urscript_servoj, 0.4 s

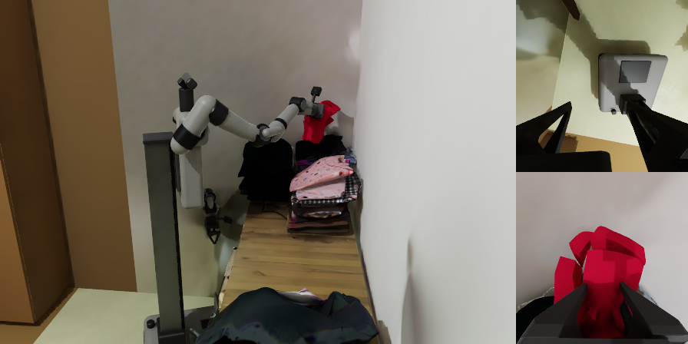R joints -51 -15 -24 -71 27 43 -4, 699 197 428, 69 65 -32, 68 -73 -1, 36. L joints 49 26 5 -112 10 55 -2, 154 247 -221, 6 -1 -100, 0 -100 1, 89. Torso joints 700. Base. Camera -155 -1857 919, 24 91 -34, 97 -25 0
servoj([-0.8878, -0.2610, -0.4217, -1.2326, 0.4692, 0.7495, -0.0620]) # right
rq_move(152) # right
servoj([0.8507, 0.4592, 0.0828, -1.9548, 0.1781, 0.9557, -0.0269]) # left
rq_move(2) # left
set_torso([0.700])
set_base([0.000, 0.000, 0.0000])

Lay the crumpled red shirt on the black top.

servoj([-0.8767, -0.3197, -0.4401, -1.1230, 0.4317, 0.7416, -0.0189]) # right
rq_move(255) # right
set_base([0.000, 0.000, 0.0010])
